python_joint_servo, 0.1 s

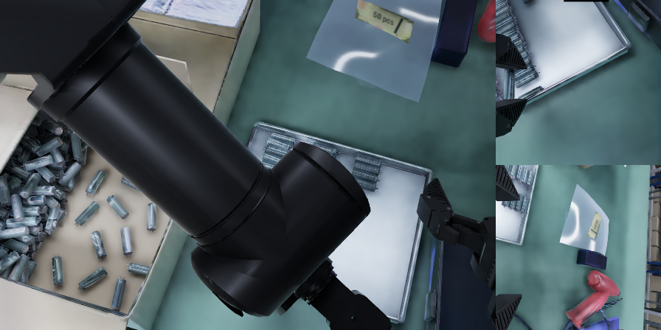R joints 3 -14 -8 -146 -33 83 -10, 480 -221 161, 79 15 -59, 19 -98 0, 108. L joints 68 178 57 -117 73 60 -3, 343 -23 61, 30 -2 -96, -82 50 -26, 39. Camera 131 -21 783, 43 12 -89, 27 -96 0
right.servo_j([0.044, -0.247, -0.144, -2.540, -0.575, 1.441, -0.170])
right.gripper.move(0.108)
left.servo_j([1.189, 3.102, 0.986, -2.038, 1.265, 1.040, -0.045])
left.gripper.move(0.039)

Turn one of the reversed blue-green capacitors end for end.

left.servo_j([1.128, 3.132, 0.895, -2.122, 0.820, 0.918, -0.378])
left.gripper.move(0.028)
